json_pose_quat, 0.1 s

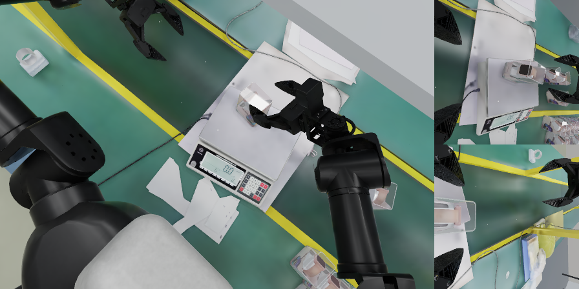R 469 247 276, -15 83 -54, 98 19 1, 92. L 327 484 288, 36 -61 -71, -86 -50 0, 89. Camera 205 40 1008, 11 19 -98, 86 -50 0
{"right": {"position": [0.469, 0.247, 0.276], "rotation": [0.367, -0.558, -0.678, -0.307], "gripper": 0.092}, "left": {"position": [0.327, 0.484, 0.288], "rotation": [0.189, 0.801, -0.461, 0.333], "gripper": 0.089}}

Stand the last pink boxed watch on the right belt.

{"right": {"position": [0.464, 0.265, 0.249], "rotation": [0.385, -0.548, -0.670, -0.320]}, "left": {"rotation": [0.189, 0.801, -0.462, 0.332], "gripper": 0.088}}
